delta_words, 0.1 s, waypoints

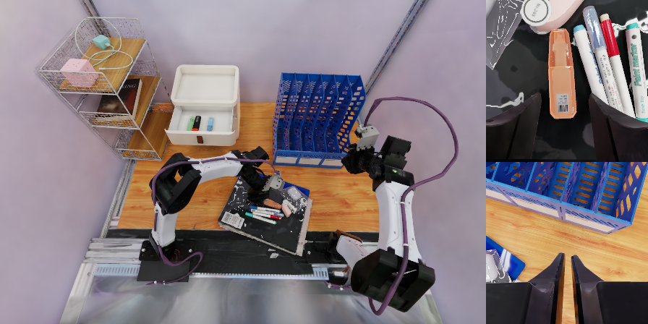R 365 665 402, -20 58 79, 97 1 24, 8. L 80 813 303, 62 66 -43, -43 -17 -89, 46. Camera 860, -1 86 51, 100 1 0

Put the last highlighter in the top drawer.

R right 0 cw 1 close 1 L right 16 down 1 near 3 tipaway 0 close 1
